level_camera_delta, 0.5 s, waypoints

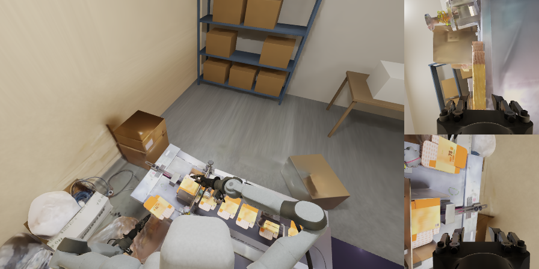R -39 1016 605, -71 52 48, -53 -84 13, 49. L -347 1292 477, 56 8 82, -25 97 8, 44. Camera 1362, 1 71 70, 100 -1 0

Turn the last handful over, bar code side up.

R500500500500500500501 L520500529501500499496
